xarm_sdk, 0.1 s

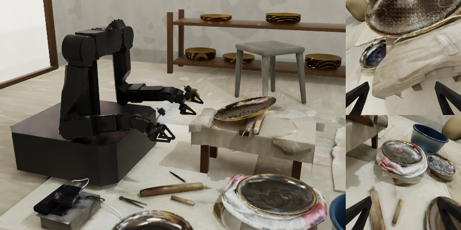R 446 -217 287, 93 3 -37, 14 -95 28, 99. L 438 239 283, 92 3 -38, -11 -94 -33, 99. Camera 985 -1669 963, -32 88 -34, 94 34 0
right.set_servo_cartesian([446.4, -216.6, 287.0, 143.1, -62.2, 42.0])
right.set_gripper_position(841)
left.set_servo_cartesian([438.3, 239.0, 283.0, -139.2, -59.5, -43.4])
left.set_gripper_position(844)

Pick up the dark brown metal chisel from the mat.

right.set_servo_cartesian([448.3, -214.3, 286.2, 144.0, -62.3, 41.3])
